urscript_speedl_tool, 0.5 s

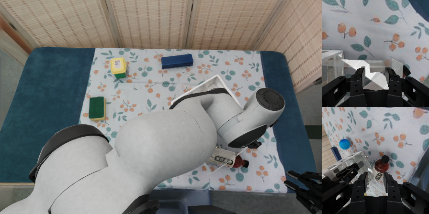R 425 672 31, -50 66 56, -1 65 -76, 30. L 305 742 189, 13 99 -5, 57 -12 -81, 38. Camera 845, -1 91 40, 100 1 0

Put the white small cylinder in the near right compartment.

speedl(in_tool([0.000, 0.000, 0.000, 0.00, 0.00, 0.00]), a=5) # right
rq_move(165) # right
speedl(in_tool([0.003, 0.000, 0.001, 0.00, 0.00, -0.01]), a=5) # left
rq_move(254) # left
